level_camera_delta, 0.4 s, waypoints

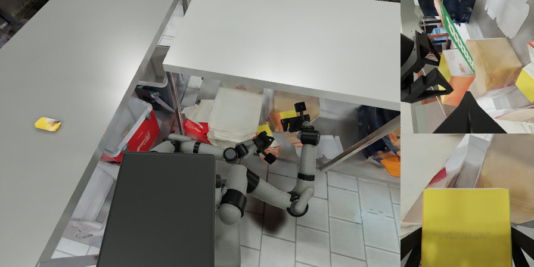R 447 921 566, -14 67 73, 98 0 19, 85. L 339 926 460, 84 35 42, -32 94 -14, 0. Camera 1449, -2 88 47, 100 2 0

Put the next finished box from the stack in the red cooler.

R500498500501501500496 L545499511498501498500
